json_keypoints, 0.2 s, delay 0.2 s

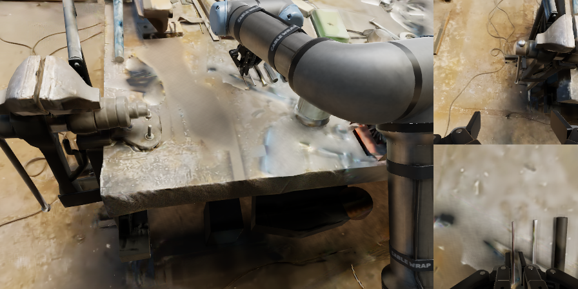R 779 -414 27, -1 0 -100, 0 -100 0, 13. L 375 366 369, 46 -3 -89, 1 -100 3, 87. Camera 76 0 699, 52 -28 -81, -29 -95 14
{"right": {"points": [779.7, -413.4, 147.0, 778.5, -397.4, 26.9, 778.6, -430.3, 27.0]}, "left": {"points": [319.9, 368.9, 475.9, 375.6, 312.3, 371.3, 374.5, 419.5, 367.6]}}

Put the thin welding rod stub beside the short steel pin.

{"right": {"points": [780.0, -413.2, 169.7, 779.4, -397.3, 49.7, 779.4, -430.2, 49.8]}, "left": {"points": [319.9, 368.9, 476.0, 375.6, 312.2, 371.3, 374.5, 419.5, 367.6]}}
